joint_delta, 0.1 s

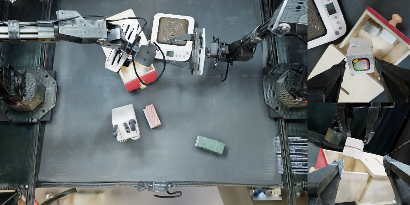R joints -28 25 52 -28 -93 -17, 104 -33 152, -4 97 23, 93 -5 37, 55. L joints 9 -3 19 8 56 33, 90 84 163, 16 -29 -95, -86 43 -27, 39. Camera -282 14 964, 26 1 -97, -1 -100 -1

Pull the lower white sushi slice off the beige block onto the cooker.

R496511475483494507500 L503464540505435482493
